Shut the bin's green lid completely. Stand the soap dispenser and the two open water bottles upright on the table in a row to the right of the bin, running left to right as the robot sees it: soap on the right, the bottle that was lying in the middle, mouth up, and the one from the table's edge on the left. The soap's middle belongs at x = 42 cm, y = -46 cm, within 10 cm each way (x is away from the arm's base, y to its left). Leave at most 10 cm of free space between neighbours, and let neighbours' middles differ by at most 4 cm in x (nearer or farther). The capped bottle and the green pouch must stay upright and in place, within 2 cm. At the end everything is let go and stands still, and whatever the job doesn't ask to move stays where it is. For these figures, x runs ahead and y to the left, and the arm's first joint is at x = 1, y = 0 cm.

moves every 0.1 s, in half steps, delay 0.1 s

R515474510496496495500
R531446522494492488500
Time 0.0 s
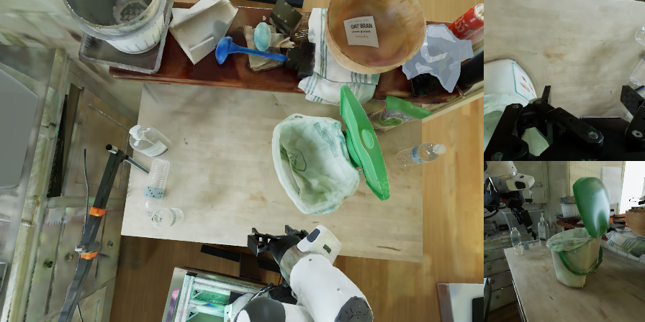C581 R518688231474592531403475495088e507622095

R551412536489488480500
R564390545486484475500
R571380552482482473500
R575378557480482473500
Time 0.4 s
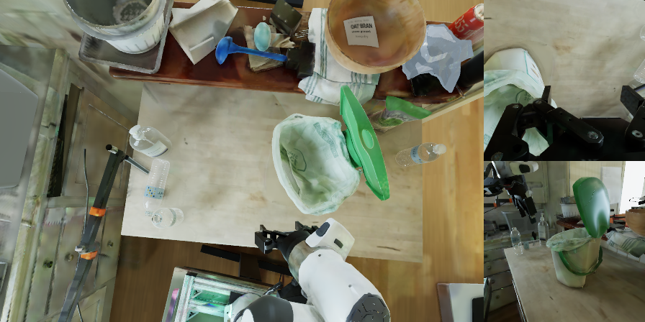C581 R524677235480594528402482491088e508618100

R575378560480482473500
R575376560480482473500
R577376561480482473500
R577374561480484473500
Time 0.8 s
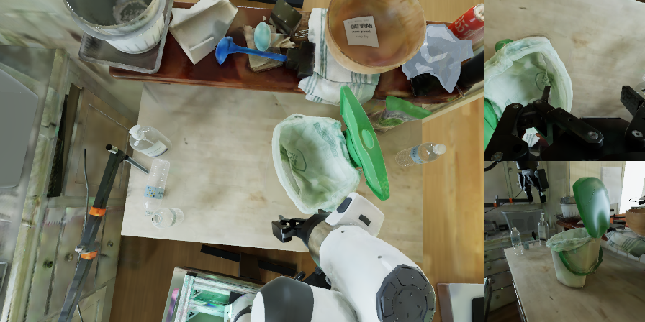C581 R534659242490597520401493485088e509610113

R581376562481484475500
R584378564481484475500
R587400561483486479500
R588420559485488482500
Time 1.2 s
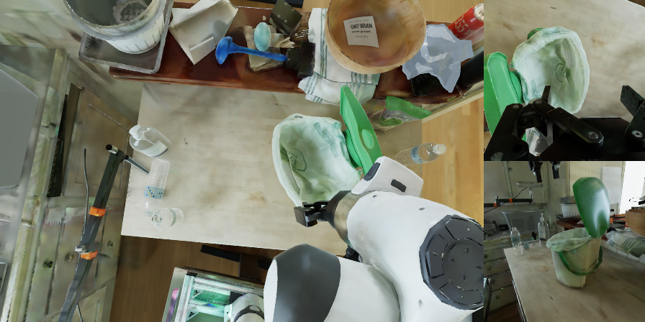C581 R545642249501599513402504478088e511605129

R589436555486490485500
R593454553488492486500
R590466549489492488500
R584476544491494489500
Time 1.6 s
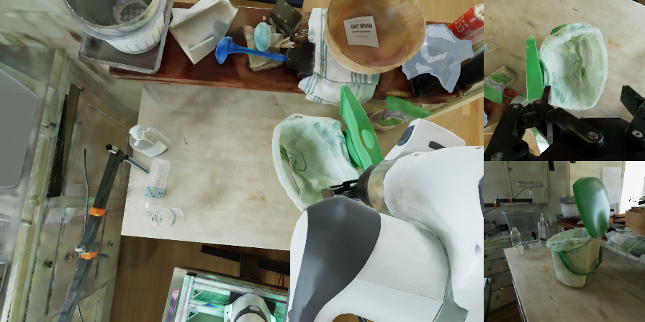C581 R556634257507599509404509474088e513603144

R572480533491494491500
R560484525493496493500
R552484520493496493500
R544486514495496494500
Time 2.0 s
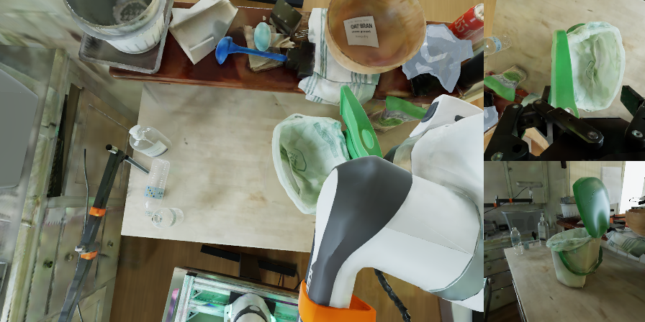C581 R566634263510599507405511472088e514603154

R536486511495496494500
R533488509496496495500
R530488506495496497500
R529488503495496497500
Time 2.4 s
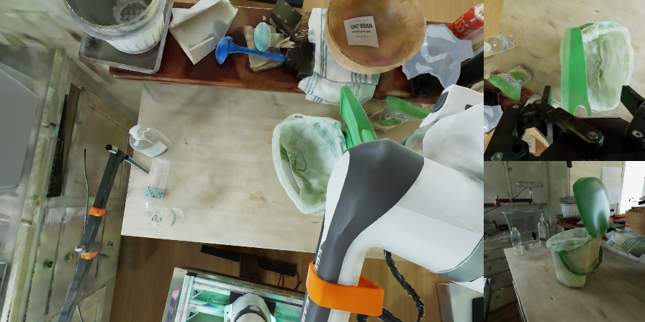C581 R570633265511599506405513471088e515603159

R528490505
R525490506
R519490501
R513490499
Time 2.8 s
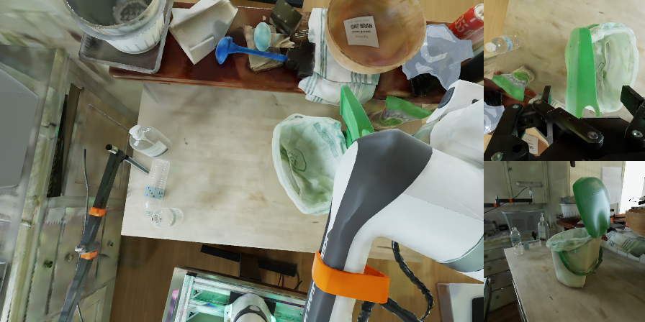C581 R573633267512599505405513471088e515604162

R510490497
R508490496
R508490496
R507492497
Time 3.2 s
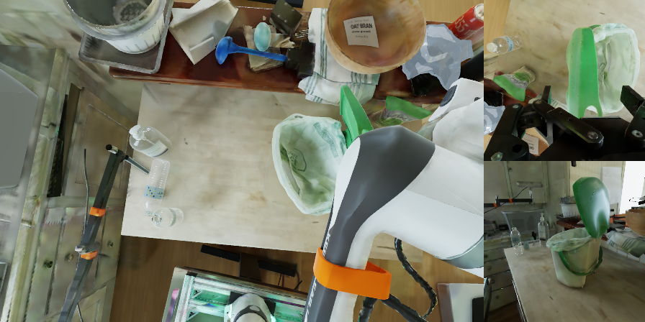C581 R573633267513599505405513470088e516604163

R503494500
hold
hold
hold
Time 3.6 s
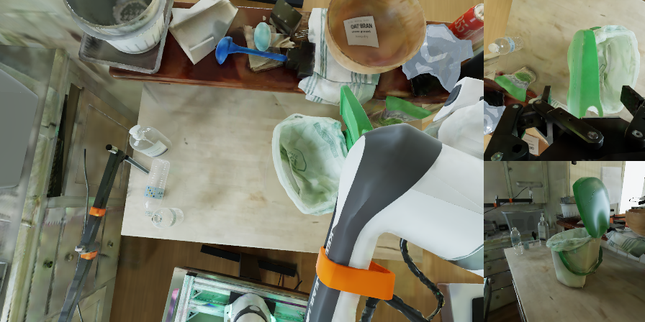C581 R574632266513599504406514470088e516604163

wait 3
R506526492
R511552484500502500500
R513572485
R512582486
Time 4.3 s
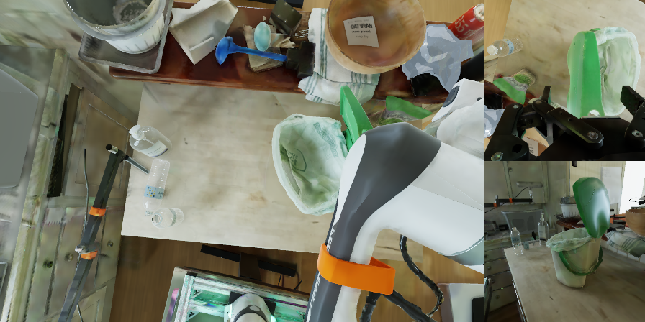C581 R575635266512599502405512470088e516604163

R504580488
R496578488505500496500
R474564482509500487500
R454552475512500479500
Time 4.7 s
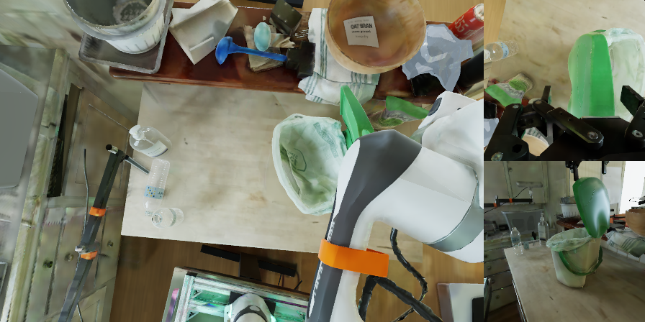C581 R577646266512599502405512470088e516604160

R431542469514502473500
R416538466516502470500
R414540462519500467500
R420546461518500464500
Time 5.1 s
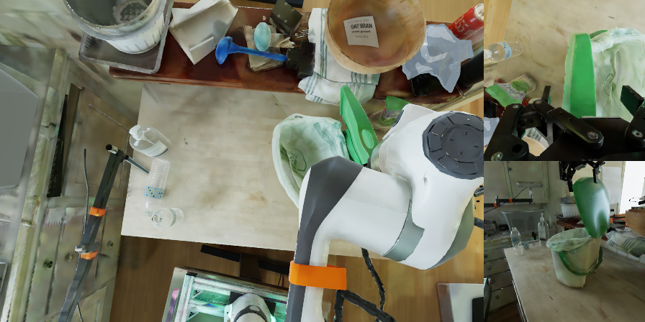C581 R571652264523597504407523470088e513603151

R424554462519500462500
R428558464519500462500
R434562466519500462500
R437564468519500462500
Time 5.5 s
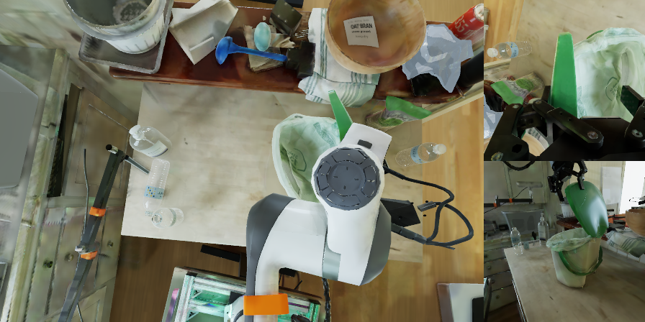C581 R561658261539591509413540472088e509603138

R445568471521498463500
R449568472521498463500
R458572473520498465500
R462572474519498467500
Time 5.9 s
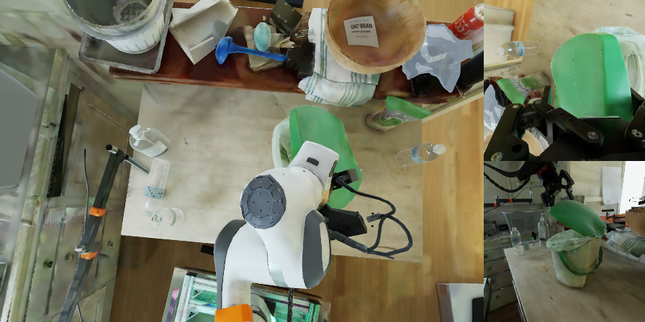C581 R553667259555583514422556474088e506604131

R470574477519498467500
R475574480519498469500
R477570481517498473500
R478564482517498475500
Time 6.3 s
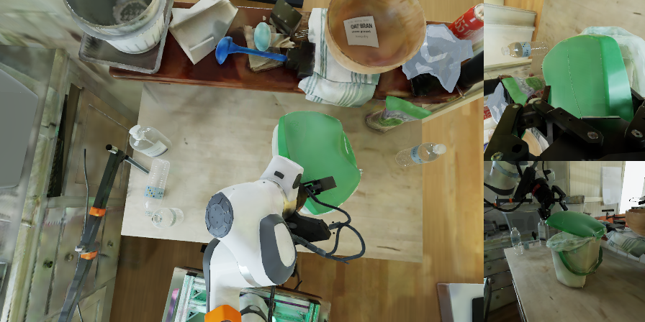C581 R549678257567573517431569477088e503605129

R475552483514496483500
R472542485512496489500
R463528484510496492500
R459516486509496494500
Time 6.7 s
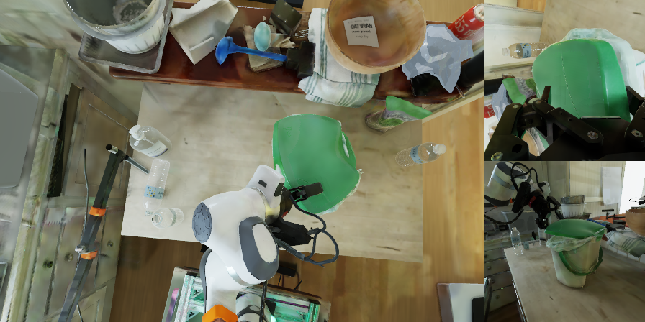C581 R545686255572567519436574479088e501605129

R463508486509496494500
R465504483510498497500
R469502481510498497500
R469500478507500497500
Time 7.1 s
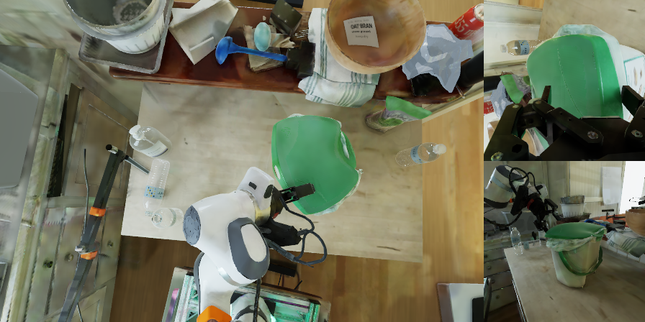C581 R541687255573566521438575479088e500605129

R468500475507500497500
R468500473506500499500
R468502473
R471502472
